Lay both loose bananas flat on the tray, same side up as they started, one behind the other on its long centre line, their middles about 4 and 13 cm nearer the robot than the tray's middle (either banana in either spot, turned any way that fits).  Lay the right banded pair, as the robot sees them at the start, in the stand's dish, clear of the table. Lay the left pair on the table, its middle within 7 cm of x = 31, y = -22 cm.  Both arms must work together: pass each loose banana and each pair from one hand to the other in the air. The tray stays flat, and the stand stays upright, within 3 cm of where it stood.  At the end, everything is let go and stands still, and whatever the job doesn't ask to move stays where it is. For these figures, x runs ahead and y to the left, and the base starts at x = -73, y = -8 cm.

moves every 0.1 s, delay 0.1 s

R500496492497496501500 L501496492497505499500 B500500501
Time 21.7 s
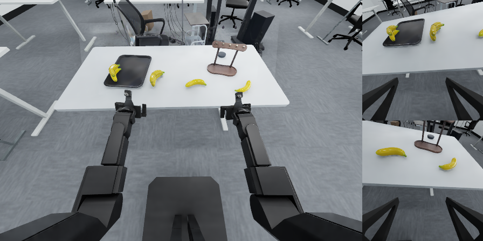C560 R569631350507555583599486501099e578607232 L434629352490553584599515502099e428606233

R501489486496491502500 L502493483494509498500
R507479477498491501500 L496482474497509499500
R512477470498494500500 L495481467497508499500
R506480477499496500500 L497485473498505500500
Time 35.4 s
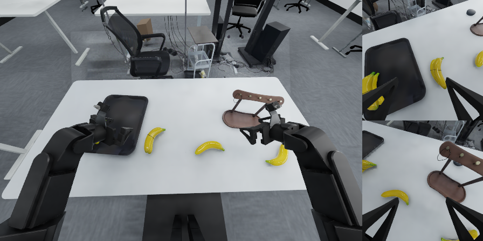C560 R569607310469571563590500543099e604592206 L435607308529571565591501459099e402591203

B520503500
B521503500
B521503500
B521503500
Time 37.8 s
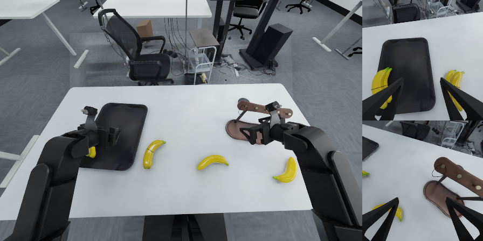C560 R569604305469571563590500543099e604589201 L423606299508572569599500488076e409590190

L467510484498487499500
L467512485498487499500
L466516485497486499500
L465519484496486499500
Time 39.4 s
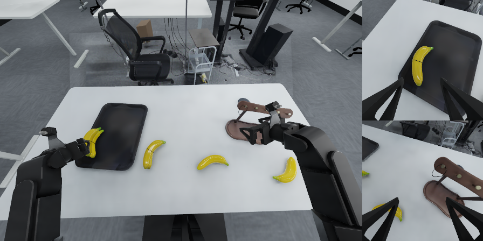C560 R569604305469571563590500543099e604589201 L384620286473576559591501541076e416591182

L496513501499493499500
L496512501499494499500
L498512501499495498500
L497512501499495499500
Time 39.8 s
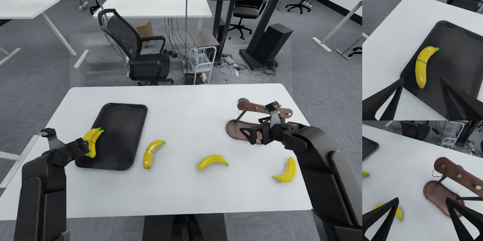C560 R569604305469571563590500543099e604589201 L382622286468577556587501549076e418593184

L498512501499495499500
L500511501499496498500
L502508501
L502506501
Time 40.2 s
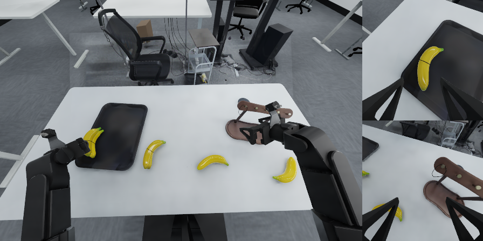C560 R569604305469571563590500543099e604589201 L380624286466577554585501553076e420594185

L503505501
L503505501
L503505501
L503505501
L503504500
L502502500
hold
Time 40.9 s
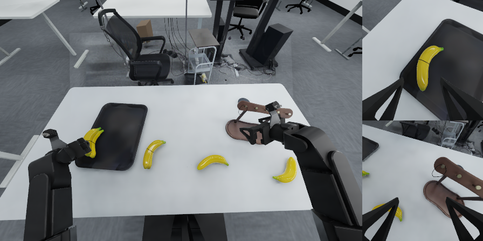C560 R569604305469571563590500543099e604589201 L381625286466577554585500553076e420595186

hold
L498512503
L496524507500501500500
L495531507
L495531506
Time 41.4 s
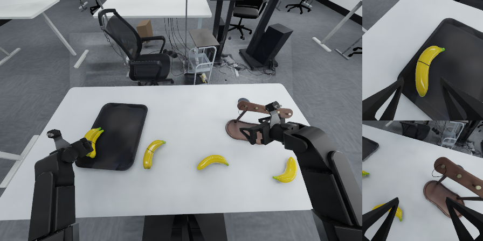C560 R569604305469571563590500543099e604589201 L380632289467577555585500552076e420595188

L495525505
L496520504
L497511502500501500493
L498504500500501501493
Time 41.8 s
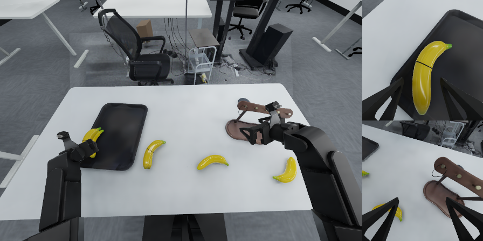C560 R569604305469571563590500543099e604589201 L378640290467577554585500552074e420596191

L498500499500500501495
L499499500
hold
hold
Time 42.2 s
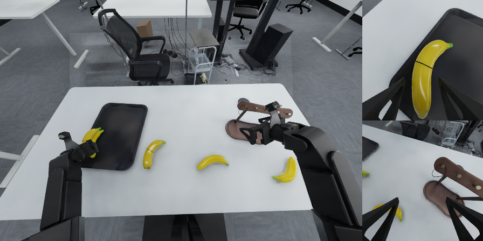C560 R569604305469571563590500543099e604589201 L378640290467577554585500552067e420596191

L499499500500500500492
L499499500500500500492
hold
hold
hold
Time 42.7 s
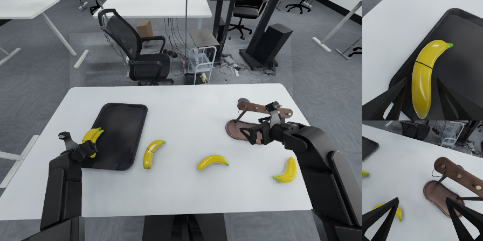C560 R569604305469571563590500543099e604589201 L378640290467577554585500552061e420596191

hold
L500499500500500500460
L500499500500500500460
L500499500500500500460
L499500500500500500470
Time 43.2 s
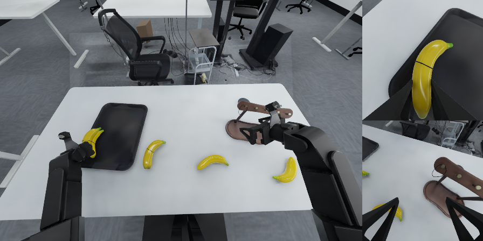C560 R569604305469571563590500543099e604589201 L378640290467577554585500552031e420596191

L500500500500500500470
L500499500500500500470
R497500500501495499478 L500489500
R495500500501490499478 L499479500
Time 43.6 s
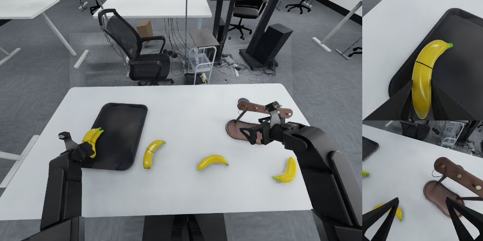C560 R568604304468570564589500545088e605589201 L379640290468578553585500552031e419596191

R493501501500489498489 L502467502502506501490
R491504502499489497500 L503458504504512503490
R483500505500489499500 L510462502503515504490
R483499506501490499500 L520469503502516503490
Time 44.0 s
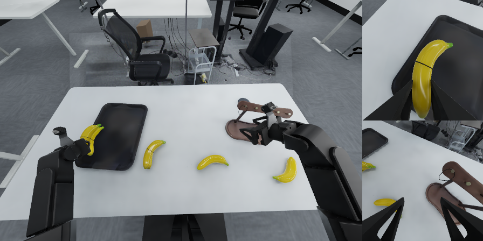C560 R563604305459571558580497560076e609587205 L383627292476577559593500538031e415593188

R486500504501493500500 L519479503502512502490
R487501503500494499500 L523483504502511502490
R485501503499493499500 L531486504501512501490
R482499505500492499500 L538485506502513501490
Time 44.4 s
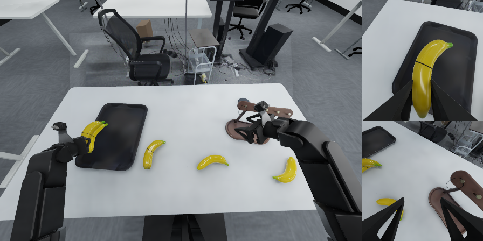C560 R558604305455571554575496566076e610587209 L391622293483576563597501525031e413591186

R481499505501492499500 L538486506502513501490
R480501505500492499500 L539489505502512501490
R479501505500492499500 L539490505502511501490
R486501504500495500500 L525493502501507500490
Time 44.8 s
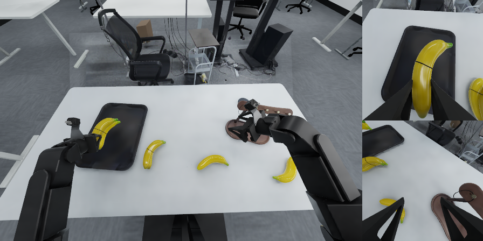C560 R550603307450571550567494574076e609588215 L405618296492574567600502510031e412591186

R485501503500495500500 L527494503501507500490
R480502503500493499500 L533495504501508500490
R475500506501492500500 L544493506502511500490
R483500505500495500500 L529493506502507500490
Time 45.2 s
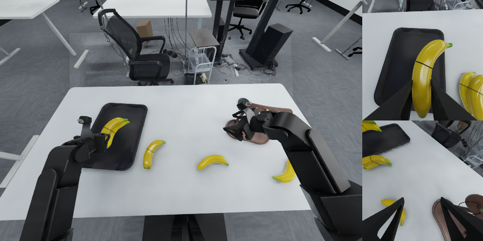C560 R544603307447571546560493580076e609588221 L416617297499575566600503499031e413592187

R484502504499496500500 L528491508503506499490
R479501504500494500500 L533492508503508500490
R473500505501492500500 L544493508503510499490
R482500504501495500500 L529493506502506499490
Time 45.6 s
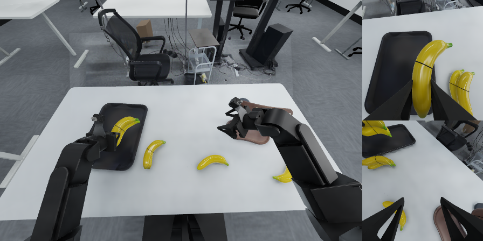C560 R537603308444572542553492584076e606590226 L428616299505574567599503489031e415594190

R483502504500495500500 L528493507502506499490
R480503504500494499500 L533494508502508500490
R474501506500492499500 L543494509503510499490
R482500504500495500500 L529494507503506499490
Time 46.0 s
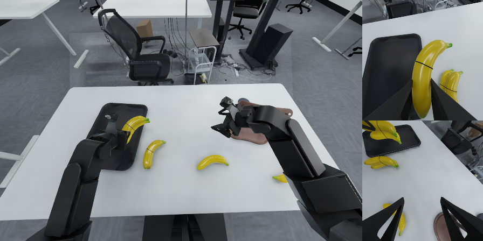C560 R530603309442572538546491588076e604591232 L439616301512574566598503479030e417596194

R484501504500495500500 L527495506502506499490
R480503503500494500500 L533495507502508500490
R474501506500492500500 L543495509503510499490
R482501504500495500500 L529496506502507499490
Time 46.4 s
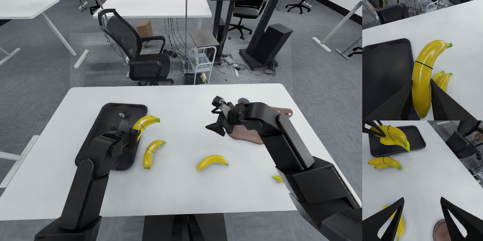C560 R524603310440572533539490592076e601592238 L451615303518573566595504470030e420598198

R485502504500495500500 L526498505501507500490
R483504503500493499500 L531500507501508500490
R477502505500492499500 L541500509502511499490
R484501504500495500500 L527502506501507499490
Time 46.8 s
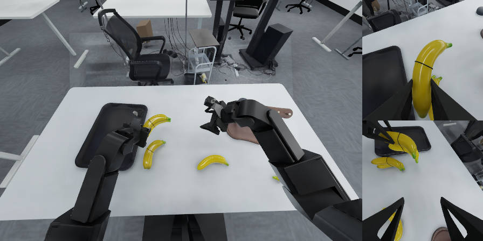C560 R518604311438573529531489594076e598592243 L463614305526572565591505459030e422600203

R485503503500495500500 L525505504500507500490
R484505503500493499500 L531506505500510501490
R481503505500492499500 L538505508501511500490
R487501504500496500500 L522503507501506499490
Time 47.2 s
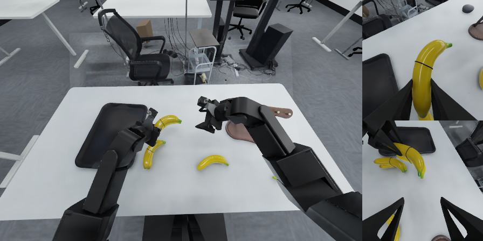C560 R513605312437574524522488597076e596592249 L473616307532571562585507448030e424602208

R490503502500496500500 L518506503500506499490
R489505500500494500500 L519507503500508500490
R488504503500494499500 L521506504500509500490
R490503504500496499500 L516505505500507500490
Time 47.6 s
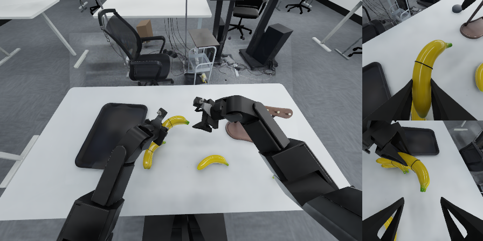C560 R510606312435574520516488598076e594591252 L480617308538571559579507440030e425603213

R491502502500497500500 L512505503500506500490
R492504501500496500500 L509506502500506500490
R493504502500495499500 L508506502500507500490
R494503503500495499500 L505507502500508501490
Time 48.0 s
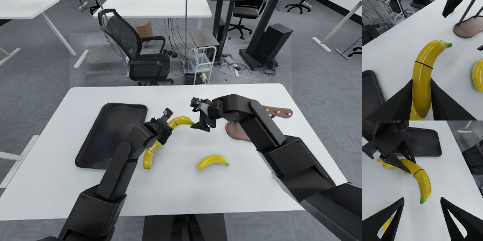C560 R508607313435574517511488599076e593591255 L485619309544570556574507433030e424603217

R493503502500495500500 L503508503501507502490
R493504502500496500500 L503508503501507501490
R494503502500497499500 L503507501500505501490
R495501502 L500504502
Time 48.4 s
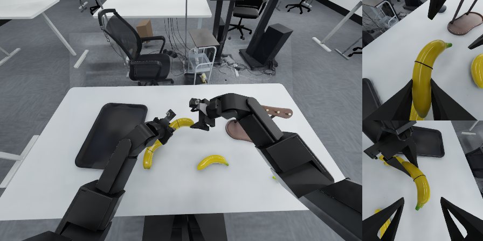C560 R507608313434574513506487599076e593590257 L487621309548570553567509427030e422602219

R496500501 L500502501
R496501500
R496501500 L499502501
R497500500
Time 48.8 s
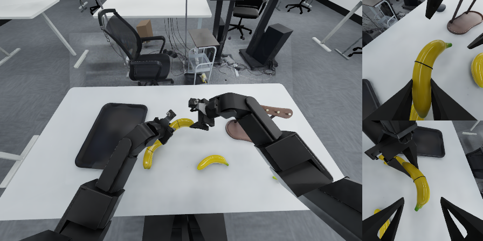C560 R506608313435575513505487599076e593589258 L487621309548570552567508426030e421602220

hold
hold
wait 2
R495510502501499501500
R489520505503498501500
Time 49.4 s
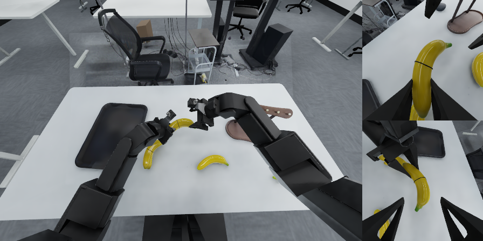C560 R506609314435574514504485599076e591590259 L487621309548570552567509426030e421602220

R488526504
R489526502
R493523501499500500500
R493521499
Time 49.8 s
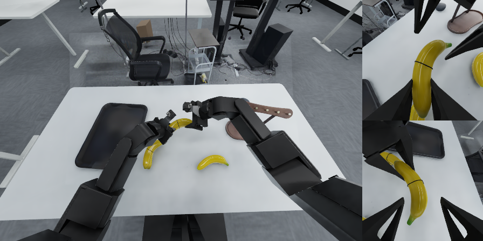C560 R501617318434573516503481598076e587592259 L487621310548570552567509426030e421602220

R497514496499500500493
R499508495498500500493
R500504494
R500504495
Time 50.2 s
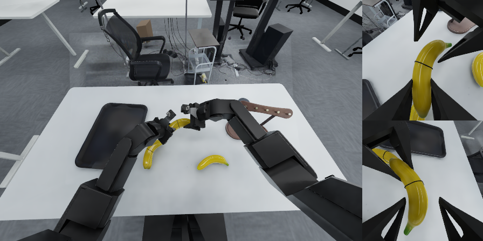C560 R500619318434574516503481598069e586592259 L487621310548570552567509426030e421602220

R500503495
R500504495
R500503496499500501492
R501503497499500500492
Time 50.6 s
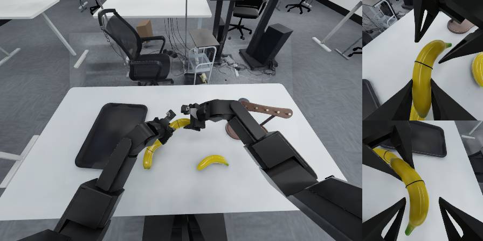C560 R500620317434573515503483598063e586593259 L487621310548570552567509426030e421602220

hold
hold
hold
hold
R501500500500500500460
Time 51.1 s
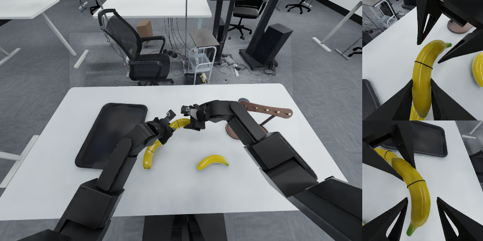C560 R500620317434573515503483598061e586593259 L487621310548570552567509426030e421602220

R500500500500500500460
R500500500500500500460
R501499502501501500467
R501499502501501500468
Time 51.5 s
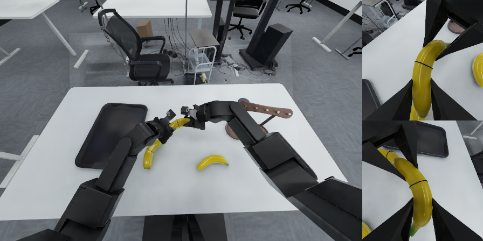C560 R500620316433573514502483599034e586593258 L486621310548570552567509426030e421602221

R500499502501500500468
R500499502 L501499499500500500540
R501499502 L501500499500500500540
R501499502 L502499499500500499540
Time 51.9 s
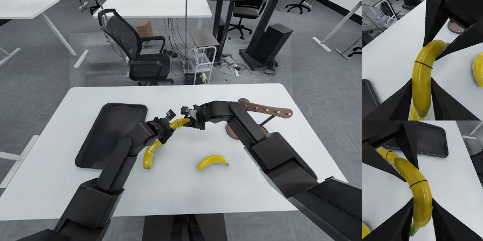C560 R500620316434573514502483598034e586593258 L486621310548570552567509426055e421602221

L501500500499500499522
L501499500500500500508
hold
hold
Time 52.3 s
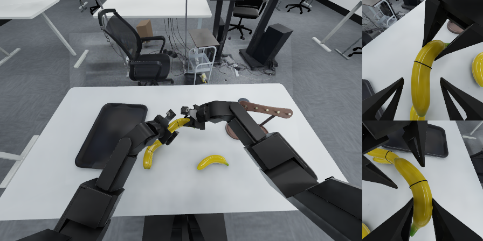C560 R500620316433573514502483598033e586593258 L487621310549570552567509426076e421602221

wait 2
L496488495
L492476489
L490463486
L485463485
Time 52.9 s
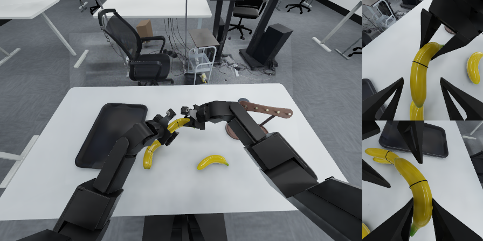C560 R500620316433573514502483598033e586593258 L486614306549571551566508425076e420601220

L488473490
R510500498498505501490 L490481492501494499500
R519499497496509501490 L488489489497488500500
R532498494496508502490 L488493483497488499500
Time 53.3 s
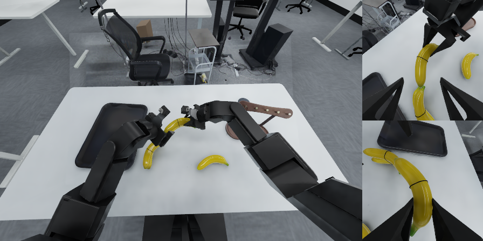C560 R504620316434573516509486599033e589593255 L480608301542573553573507432076e419601214

R538499494497507501490 L491494482499489497500
R532498497498506500490 L489498486499491499500
R530497496499505501490 L490500485498492499500
R532497494499504502490 L487500486499491499500
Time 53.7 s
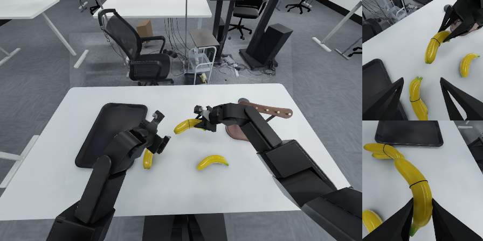C561 R522623311435573520518489598033e602594243 L484611293538574556579506439076e426604203

R541500494498505500490 L486503482498490499500
R528500497499504500490 L490502488499494499500
R524499496499504501490 L492502489499494498500
R528500494499504502490 L485505486499491499500
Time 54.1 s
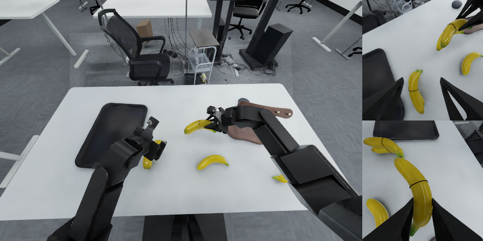C561 R535624309435573522524492597033e611591237 L478613287532575558585504448076e428602192

R539503493498505500490 L483509479497490500500
R530503496498504499490 L490506485498494500500
R525503497498504501490 L490504490499494499500
R528506495498505502490 L486507487499491499500
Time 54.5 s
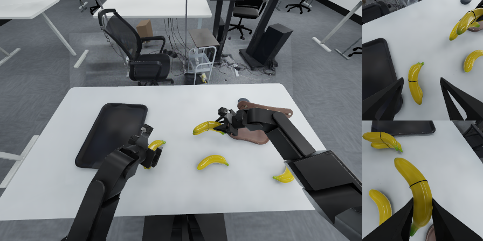C561 R544624308436573524528493596033e616588232 L475616283528577558589502455076e429599184

R540512493496507500490 L482512481497490500500
R541520494495508499490 L484516479496489500500
R533523497496508500490 L483514484498489500500
R525522496496507500490 L488514485497491499500
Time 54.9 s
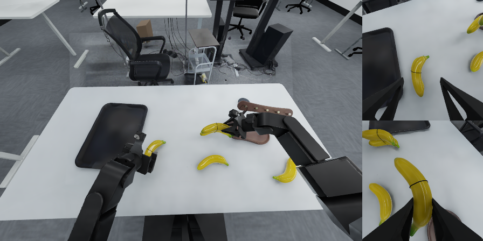C561 R558631305437573527537498593033e619586227 L468621275519578560595502468076e432596175

R516522496497505500490 L488515488496491500500
R510520499498503499490 L489516492497491500500
R504518499498503500490 L491517491496492500500
R501515499 L491516491496493500500
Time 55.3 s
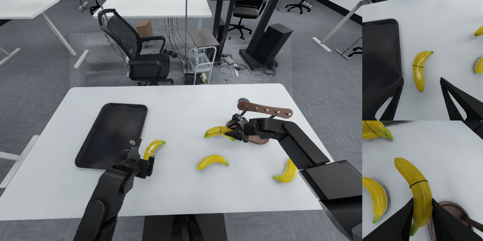C561 R562638305439575528540499591033e619586225 L465625273513579559597501477076e435594170

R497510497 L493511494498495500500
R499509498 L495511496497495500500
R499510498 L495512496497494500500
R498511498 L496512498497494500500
